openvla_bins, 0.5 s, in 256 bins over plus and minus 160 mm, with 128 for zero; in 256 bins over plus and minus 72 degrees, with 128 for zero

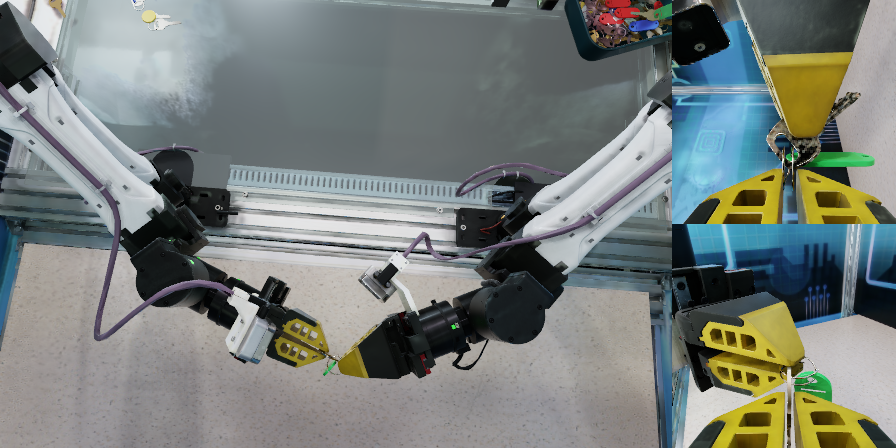R -20 148 509, 89 45 -9, -45 88 -13, 2. L 15 163 496, -94 34 -5, 2 19 98, 5. Camera 752, 0 -20 -98

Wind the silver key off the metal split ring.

128 111 130 128 125 110 0 130 110 130 128 131 146 0
